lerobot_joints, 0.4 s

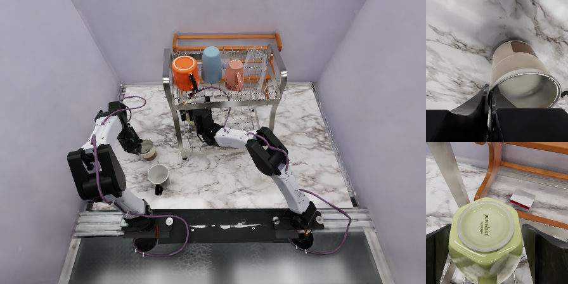R joints 48 137 98 33 28 1, 500 133 127, 94 32 -11, 32 -95 2, 87. L joints 14 95 69 -56 0 -21, 286 369 76, 13 5 -99, 57 -82 3, 6. Camera -113 42 855, 49 -1 -87, -1 -100 0
{"right_j1.pos": 48.1, "right_j2.pos": 137.3, "right_j3.pos": 98.4, "right_j4.pos": 33.0, "right_j5.pos": 28.4, "right_j6.pos": 0.6, "right_grip.pos": 99, "left_j1.pos": 14.0, "left_j2.pos": 95.4, "left_j3.pos": 69.3, "left_j4.pos": -55.7, "left_j5.pos": -0.4, "left_j6.pos": -20.7, "left_grip.pos": 7}

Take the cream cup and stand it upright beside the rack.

{"right_j1.pos": 48.0, "right_j2.pos": 137.3, "right_j3.pos": 98.9, "right_j4.pos": 32.5, "right_j5.pos": 28.4, "right_j6.pos": 0.6, "right_grip.pos": 100, "left_j1.pos": 14.1, "left_j2.pos": 95.2, "left_j3.pos": 69.5, "left_j4.pos": -55.3, "left_j5.pos": -0.4, "left_j6.pos": -20.7, "left_grip.pos": 0}
